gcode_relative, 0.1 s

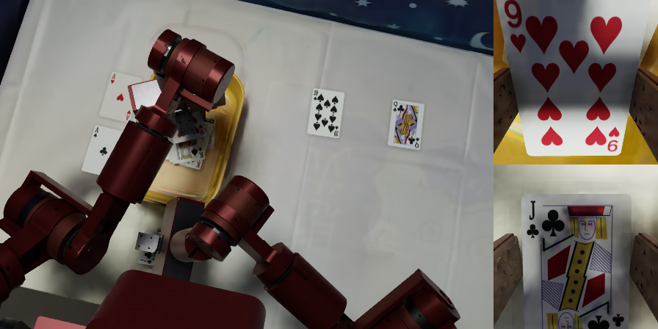R 220 125 43, -1 34 -94, 100 4 1, 55. L 450 142 55, 0 0 -100, -45 89 0, 55. Camera 129 -41 1208, 22 5 -97, 22 -98 0

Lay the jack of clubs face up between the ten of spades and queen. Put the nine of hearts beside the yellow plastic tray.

T1 G91 G1 X1.4 Y-1.3 Z9.3 A-0.1 B0.0 C-0.1 S50.6
T2 G91 G1 X-2.2 Y2.1 Z8.9 A0.0 B0.1 C0.5 S50.5
